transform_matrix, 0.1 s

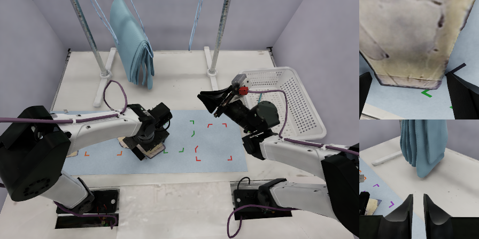R 322 -88 211, 63 77 13, 78 -63 -7, 12. L 197 95 18, 12 11 -99, 70 -71 1, 90. Camera -10 7 692, 44 -3 -90, -1 -100 3
right matrix: -0.029 0.776 0.630 0.322 -0.142 -0.627 0.766 -0.088 0.989 -0.067 0.129 0.211; gripper: 0.012
left matrix: 0.699 0.704 0.122 0.197 0.696 -0.710 0.111 0.095 0.165 0.007 -0.986 0.018; gripper: 0.090

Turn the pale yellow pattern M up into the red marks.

right matrix: -0.032 0.776 0.630 0.322 -0.143 -0.627 0.765 -0.088 0.989 -0.066 0.131 0.211
left matrix: 0.700 0.704 0.115 0.196 0.694 -0.710 0.123 0.096 0.168 -0.006 -0.986 0.014; gripper: 0.051
